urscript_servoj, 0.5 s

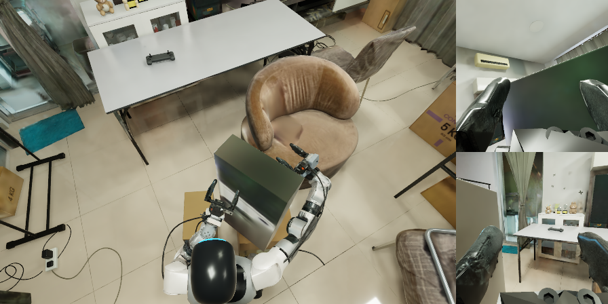R joints -54 -56 -7 57 47 13 74, 397 -273 1120, 70 67 25, 70 -72 -3, 76. L joints -25 8 -38 -41 10 18 13, 259 -36 1141, 59 -43 69, -34 -90 -27, 76. Camera -88 -39 1887, 55 -1 -83, -7 -100 -3
servoj([-0.9412, -0.9822, -0.1204, 0.9962, 0.8202, 0.2356, 1.3001]) # right
rq_move(1) # right
servoj([-0.4404, 0.1352, -0.6580, -0.7218, 0.1682, 0.3220, 0.2190]) # left
rq_move(2) # left

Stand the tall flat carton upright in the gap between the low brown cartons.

servoj([-0.9338, -0.9760, -0.1188, 0.9925, 0.8136, 0.2366, 1.2974]) # right
rq_move(0) # right
servoj([-0.4238, 0.1247, -0.6608, -0.7087, 0.1825, 0.3167, 0.2211]) # left
rq_move(0) # left
